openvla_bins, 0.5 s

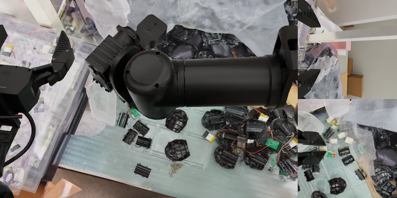R -48 2 741, 0 30 95, 77 61 -19, 15. L -212 -136 559, 9 -82 57, 99 10 -1, 108. Camera 750, 0 -30 -95

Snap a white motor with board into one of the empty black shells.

142 137 115 128 106 58 0 128 128 128 128 128 128 255
